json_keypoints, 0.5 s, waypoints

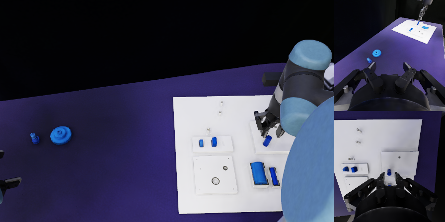R 403 -313 83, 0 0 -100, -17 -99 0, 33. L 397 363 138, 39 -66 -64, -86 -51 0, 85. Camera 7 61 803, 58 -11 -81, -19 -98 0
{"right": {"points": [402.2, -312.2, 203.1, 406.9, -286.6, 83.1, 398.2, -338.4, 83.2]}, "left": {"points": [350.4, 442.1, 215.4, 351.8, 336.6, 137.9, 442.2, 389.5, 138.2]}}

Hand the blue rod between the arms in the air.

{"right": {"points": [401.7, -311.4, 182.6, 405.1, -288.2, 62.6, 397.1, -335.1, 62.7]}, "left": {"points": [350.4, 442.2, 215.5, 352.0, 336.7, 138.0, 442.2, 389.6, 138.4]}}
